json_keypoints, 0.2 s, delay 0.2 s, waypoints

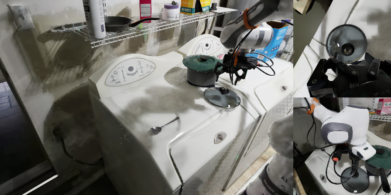R 412 -276 94, 5 2 -100, 80 60 5, 87. Camera 10 526 567, 66 -48 -58, -59 -81 1
{"arm": {"points": [406.8, -278.3, 214.1, 369.2, -308.1, 91.7, 455.2, -244.2, 96.7]}}

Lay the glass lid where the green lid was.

{"arm": {"points": [407.3, -279.4, 187.1, 373.2, -306.3, 65.0, 451.7, -248.5, 69.4]}}
